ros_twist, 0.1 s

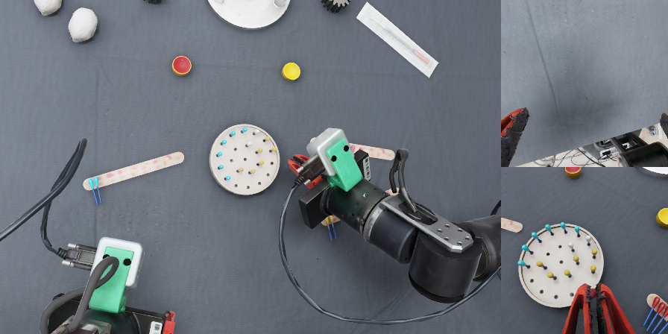R 364 -34 80, 54 44 -72, 58 -81 -6, 3. L 198 193 122, 11 -23 -97, -23 -95 20, 99. Camera 300 191 719, 9 -24 -97, -3 -97 24

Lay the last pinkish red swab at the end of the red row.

right_twist: {linear: {x: 0.038, y: -0.210, z: -0.012}, angular: {x: -0.30, y: 1.51, z: -0.77}}
right_gripper: {position: 0.000}
left_twist: {linear: {x: 0.000, y: 0.000, z: 0.000}, angular: {x: 0.00, y: 0.00, z: 0.00}}
left_gripper: {position: 0.099}
